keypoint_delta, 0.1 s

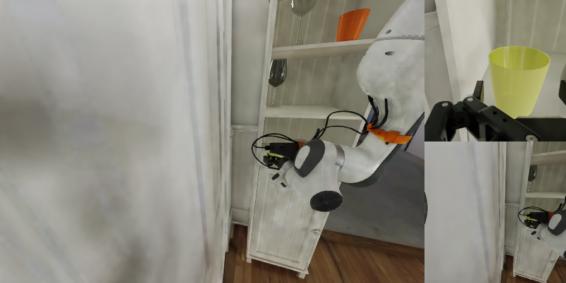R 299 323 593, 9 15 98, 100 -1 -9, 88. Camera 382, -1 38 92, 100 3 0

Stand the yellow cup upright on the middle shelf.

R502506537490500499499501502
